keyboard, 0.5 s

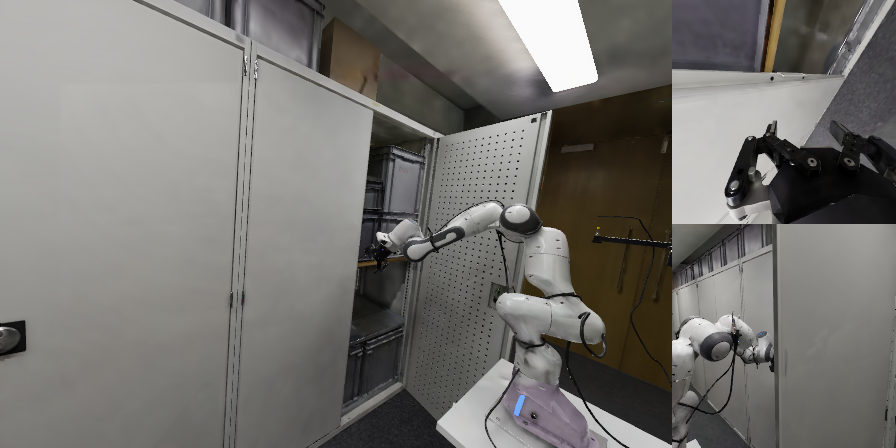R 198 316 1161, -53 77 35, 65 63 -43, 88. Camera 867, 1 9 100, 100 -9 0

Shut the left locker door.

> s1
